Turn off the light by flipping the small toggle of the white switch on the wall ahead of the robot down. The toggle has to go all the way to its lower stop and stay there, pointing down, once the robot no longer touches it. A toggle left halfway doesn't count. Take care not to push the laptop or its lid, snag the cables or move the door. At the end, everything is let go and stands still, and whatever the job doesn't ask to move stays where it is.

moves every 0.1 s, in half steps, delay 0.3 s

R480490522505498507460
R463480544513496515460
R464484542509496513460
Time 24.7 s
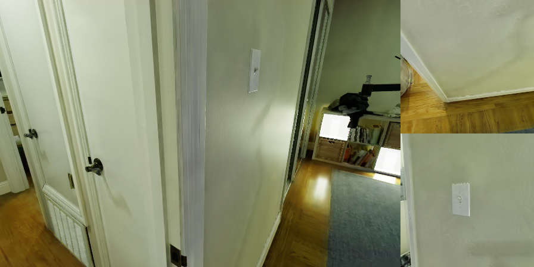C518 R597528340442564550567502575073

R464496545508494511463
R456496552510492512485
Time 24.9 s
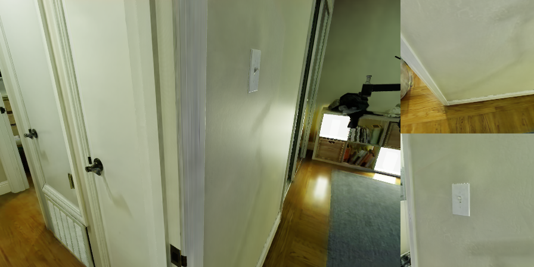C518 R594525343438558553566502575037

R452494557511492514500
R451500558511492514500
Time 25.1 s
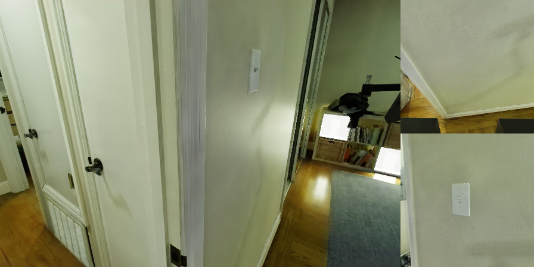C518 R591523347435553555566502575000

R448498559511492514500
R452500557511492514500
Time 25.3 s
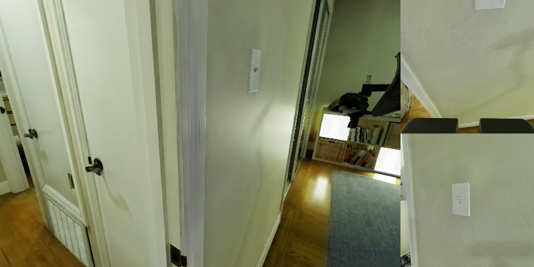C518 R587521352432546556565502576000

R450502556511492514500
R448502559511492514500
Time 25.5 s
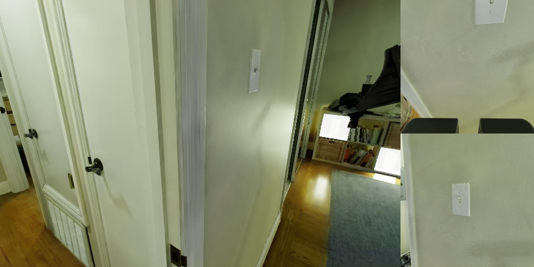C518 R582519357428539558563503577000

R451504558510492512500
R451502558511492514500
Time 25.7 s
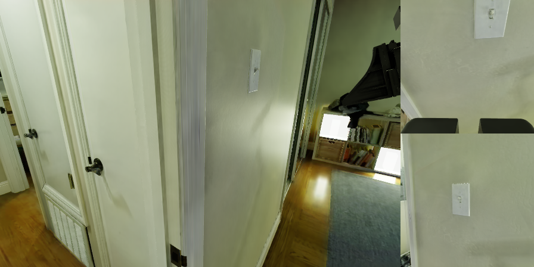C518 R578517362425531558562502578000

R450498560513492515500
R451496558511492514500
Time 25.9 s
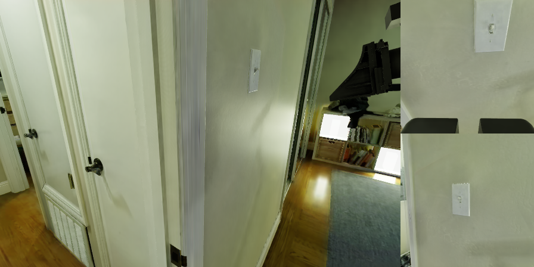C518 R573515367423524558561502579000

R451494558509492513500
R455492556507492512500
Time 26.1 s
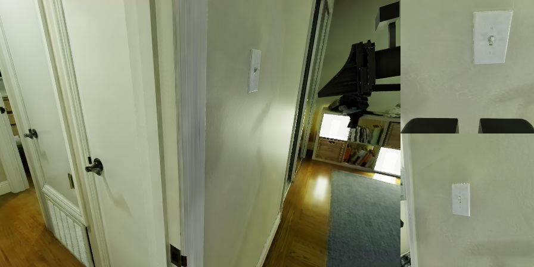C518 R570514371421518558560502580000

R459492551507494512500
R466498541505494509500
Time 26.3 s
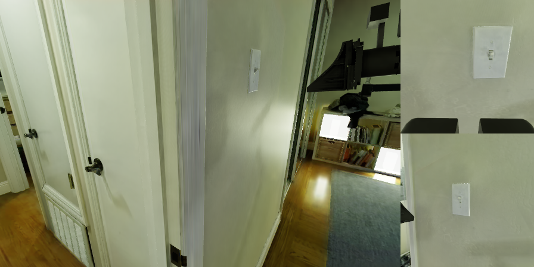C518 R566511376419511558558501581000

R463492544504494511500
R456482554506494514500
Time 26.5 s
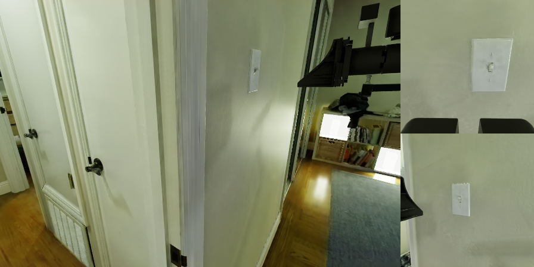C518 R561508381418503557557499582000

R468494542502496510500
R485514526
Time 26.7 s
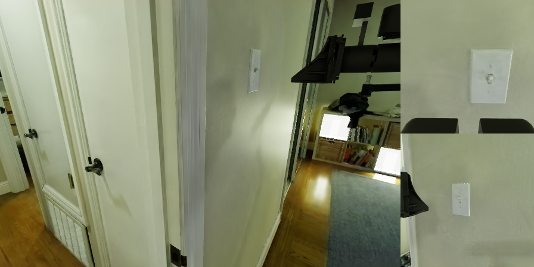C518 R558505384417498556556499583000

R496526513495498497500
R496526512495498497500
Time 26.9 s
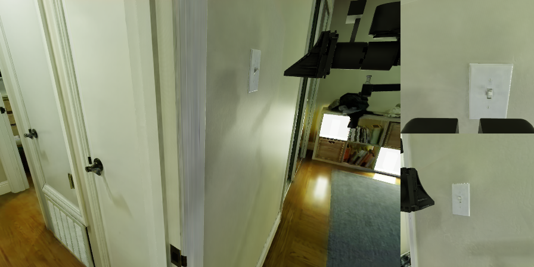C518 R555502387417493555555498584000

R496528512495498497500
R496528512495498497500
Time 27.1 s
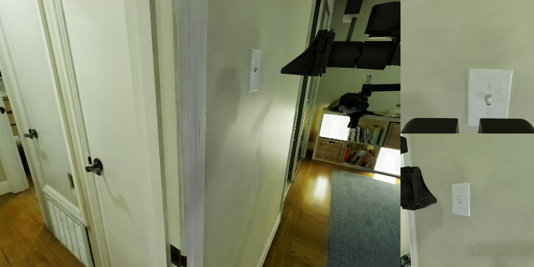C518 R555501388416492554555499584000

R497526510
R499516506
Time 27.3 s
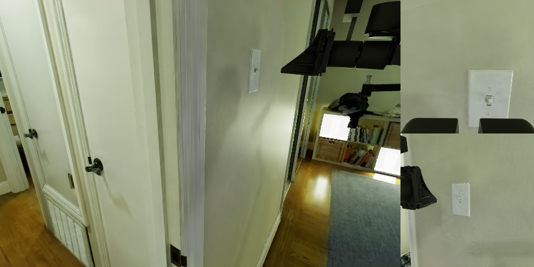C518 R554501388416492554554499584000

R499506502
hold
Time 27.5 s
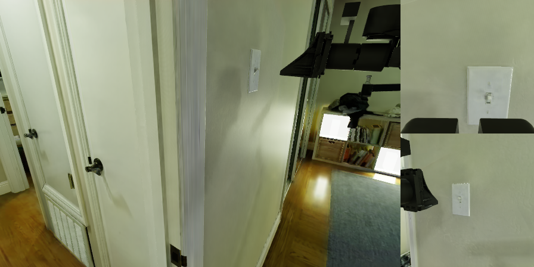C518 R554503389416493554554500584000

hold
R490488515
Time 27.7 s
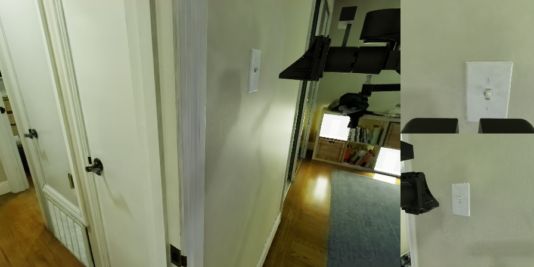C518 R554504390416494554554500584000

R480476531502502501500
R471468546
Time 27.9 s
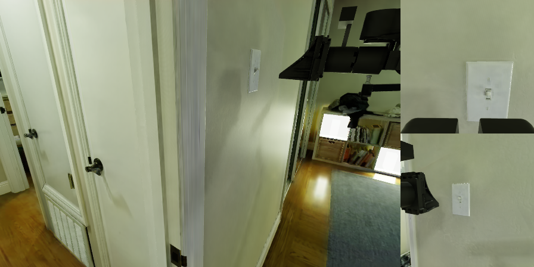C518 R554504389416494553553500584000

R466468555501502503500
R466472555
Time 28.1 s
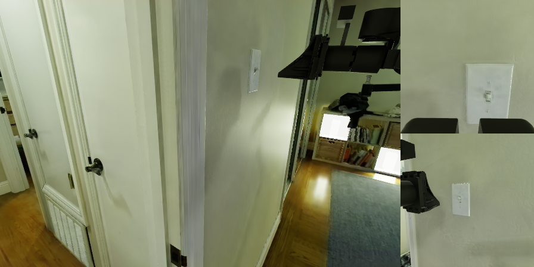C518 R552502392416493553553500585000

R470478552
R472488542499502502500
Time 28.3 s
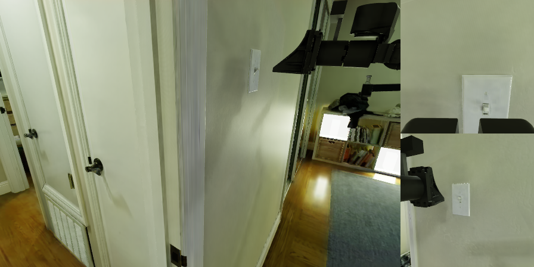C518 R549498396416492553554500584000

R477492533
R484500523
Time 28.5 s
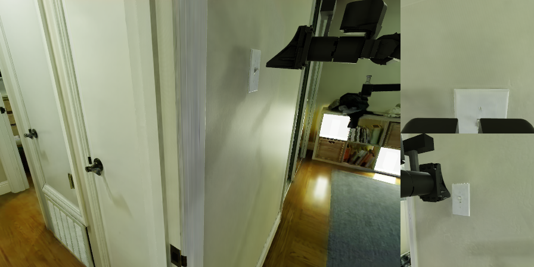C518 R546496401416491554554500584000

R488506519
R493510514
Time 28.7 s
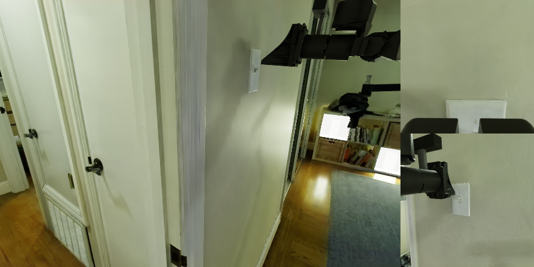C518 R544494404416490554554500584000

R496514512
R498524508
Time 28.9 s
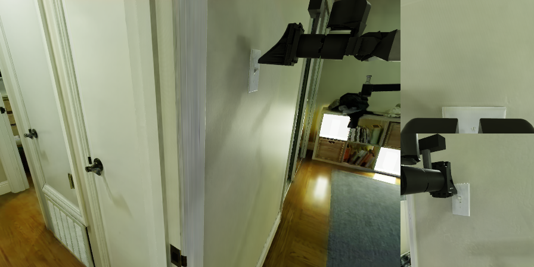C518 R543494405416490554554500584000

R498530508
R496540507
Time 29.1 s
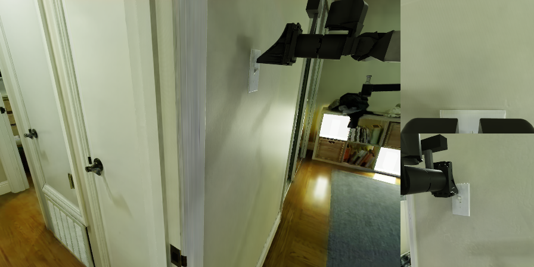C518 R542494406416489554554500584000

R496556507
R496570507494502495500
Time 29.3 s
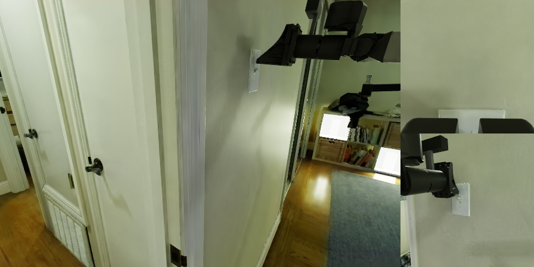C518 R543494406417489554554500584000

R497564505494502495500
R498560504494502495500
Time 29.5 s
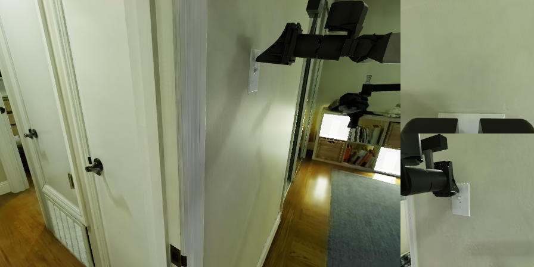C518 R542495407417487554554499584000

R498566504491502491500
R503566499489502490500
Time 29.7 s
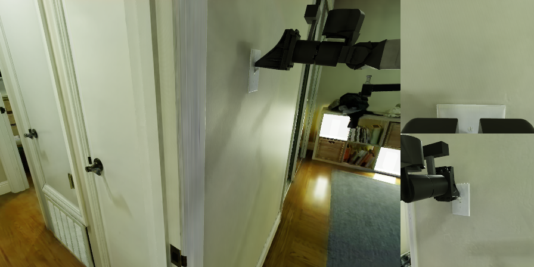C518 R542496407416485553553499585000

R505564494489504490500
R523554471489504490540
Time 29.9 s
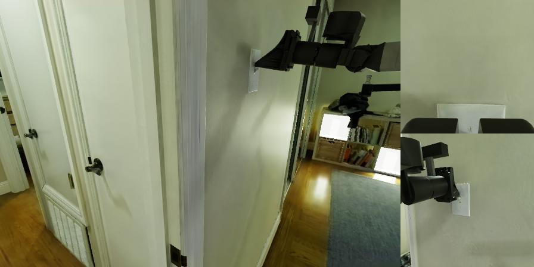C518 R542496407416484552553499585000

R540546451489502490540
R549526442491504491540
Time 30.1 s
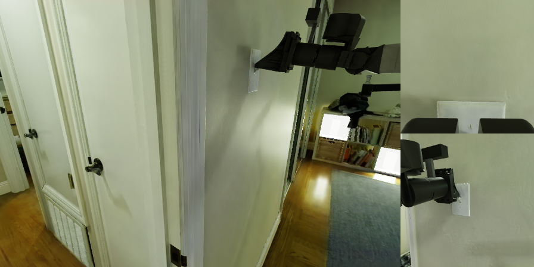C518 R542498407416484552553499585000

R547500445495504493540
R545466449501504498527
